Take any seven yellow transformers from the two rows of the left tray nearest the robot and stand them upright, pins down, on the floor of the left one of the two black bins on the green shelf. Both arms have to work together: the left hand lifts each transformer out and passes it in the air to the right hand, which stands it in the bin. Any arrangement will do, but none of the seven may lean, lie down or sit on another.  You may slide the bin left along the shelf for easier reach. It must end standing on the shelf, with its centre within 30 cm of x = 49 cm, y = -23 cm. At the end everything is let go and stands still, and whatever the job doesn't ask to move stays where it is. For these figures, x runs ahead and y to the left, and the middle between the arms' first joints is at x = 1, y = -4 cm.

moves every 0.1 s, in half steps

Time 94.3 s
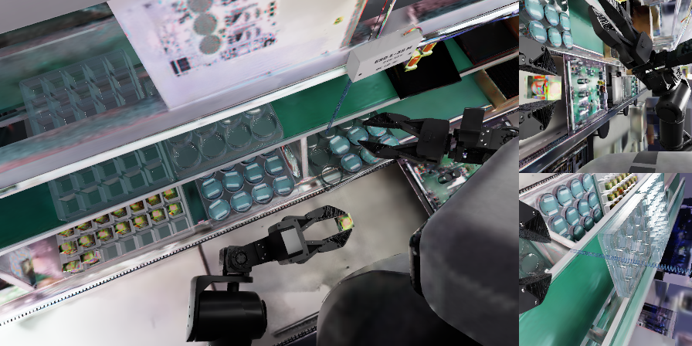C574 R556663313417546530525483595040e674618238 L547665269591529529529505404031e481648164

R445542255483410483500e535426563
R477530279484422486500e522440557
R498522325484440490500e513456547
R505510396489464494500e506474530
R505506457495486496500e502490513
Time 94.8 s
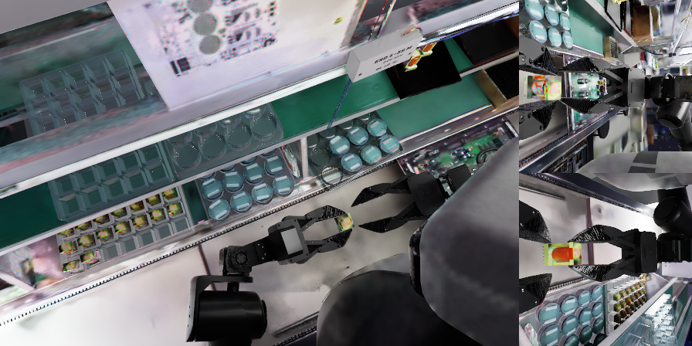C574 R552668272418554480473495596040e679606249 L547665269591529529529505404031e481648164

R501502490
hold
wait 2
R491508495 L508498503498496499490
R484512492 L515498505496494501490
R480514495 L518496504
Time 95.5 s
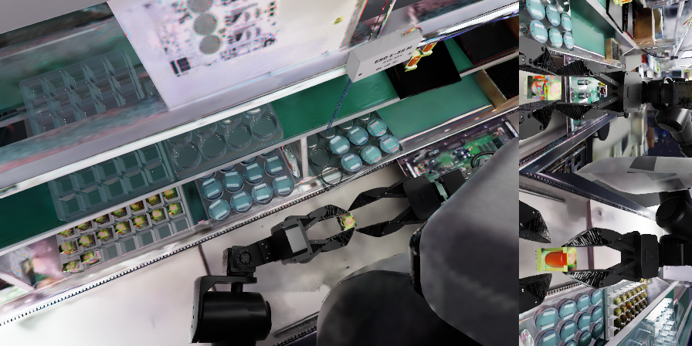C574 R550670270419555479471495596040e679606253 L548665269590530530531503405031e482648163

R480512497 L518494504
R490508499500498500478 L509496503
R497502501502500501478 L503498503
R499500502502500501483
R499500502500500500488
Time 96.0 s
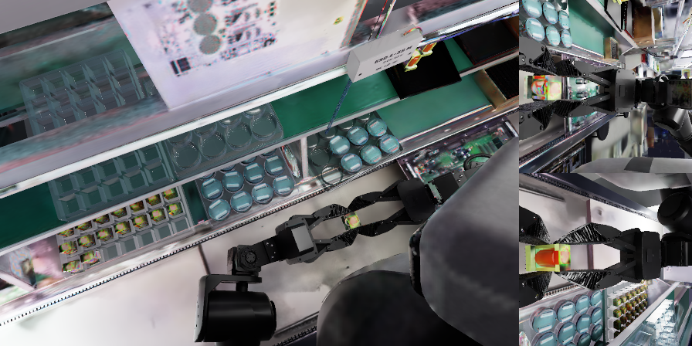C574 R548671269419555478471495596031e678606257 L550664270590530530531503405031e483648164

R499500502500500500488
R499500502500500500488
L497500501500498500514
L497498501500498500512
L494492498500500500510
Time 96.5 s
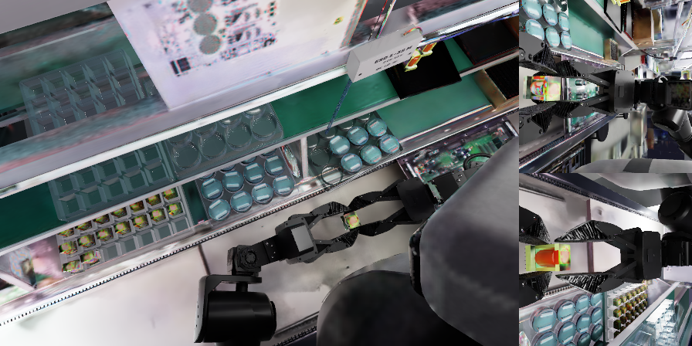C574 R548671269419555478471495596031e678606258 L550663270590530531532503405039e483648164

L491488495
L487486493
Re501490509 L489488494
Re500490511 L489490494
L491492495
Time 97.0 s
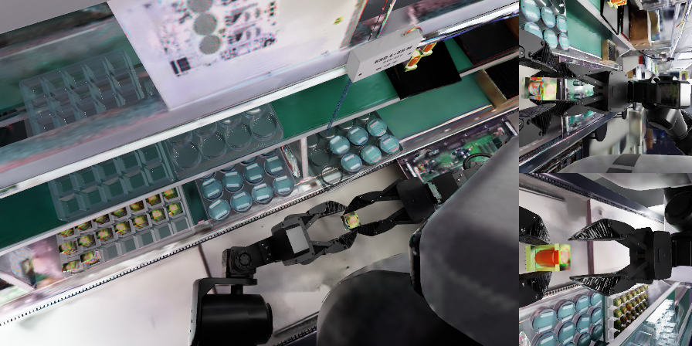C574 R548671269419555478471495595031e678605259 L548660269590530531532503405041e482648163

L493494495
R500492500 L493486495
R500486500 L491478495
R499480497 L491474495
R499484497 L493480495
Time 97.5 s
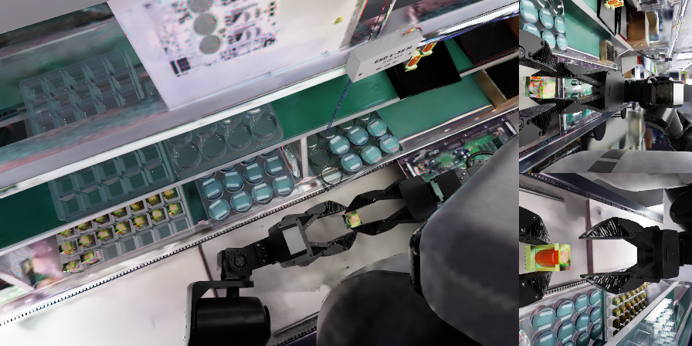C574 R548669270419555478471495596031e679605258 L546656269590530531532503405041e482648163

R498490499 L494490498
L496498499
hold
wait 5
L489508507500496500500e501498496
L460532528496486501500e499498496
